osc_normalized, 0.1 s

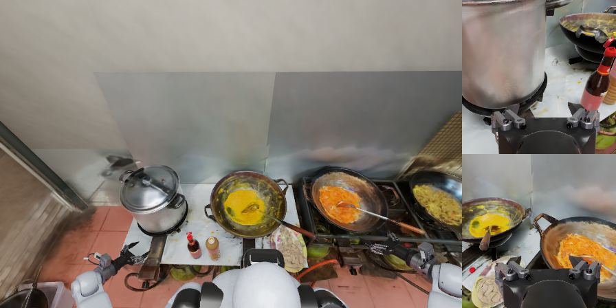R 311 -546 421, 75 39 -53, 48 -88 3, 90. L 297 561 251, 71 -41 -58, -49 -87 1, 90. Camera -83 59 1382, 68 3 -73, 2 -100 -2

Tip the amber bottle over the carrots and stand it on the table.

[0.003, 0.093, -0.006, 0.012, -0.015, 0.018, -1.00, 0.000, 0.000, 0.000, 0.000, 0.000, 0.000, -1.00]
